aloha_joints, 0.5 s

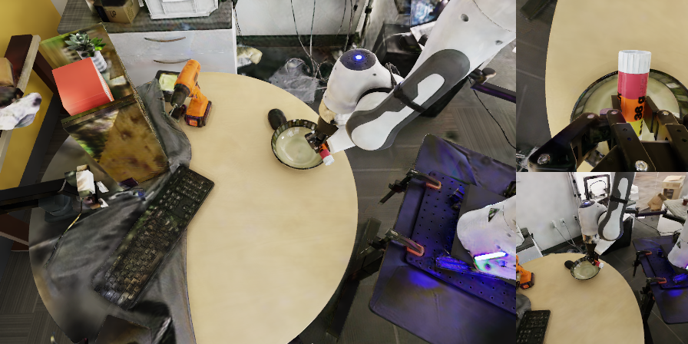R joints -19 24 8 -140 -10 165 38, 479 -73 127, 2 1 -100, 65 76 3, 29. Camera 431 450 915, 21 -41 -89, -89 -45 0
[-0.333, 0.425, 0.139, -2.443, -0.176, 2.882, 0.657, 0.33]

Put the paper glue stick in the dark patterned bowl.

[-0.461, 0.576, 0.253, -2.159, -0.327, 2.692, 0.060, 0.00]
